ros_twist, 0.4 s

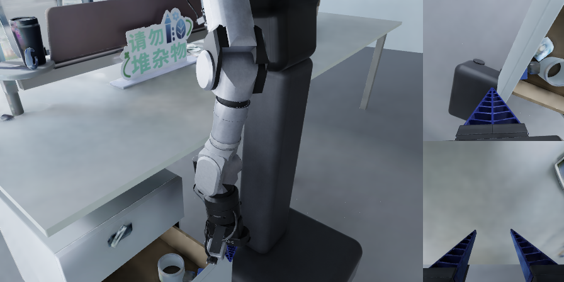R 366 -270 371, 0 -1 -100, 5 -100 1, 71. L -149 321 4, -17 3 -99, 92 36 -15, 0. Camera -506 823 754, 55 -66 -51, -76 -65 0

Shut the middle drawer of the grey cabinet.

right_twist: {linear: {x: 0.000, y: 0.000, z: 0.000}, angular: {x: 0.00, y: 0.00, z: 0.00}}
right_gripper: {position: 0.072}
left_twist: {linear: {x: 0.098, y: -0.009, z: -0.021}, angular: {x: -0.01, y: -0.15, z: 0.41}}
left_gripper: {position: 0.000}
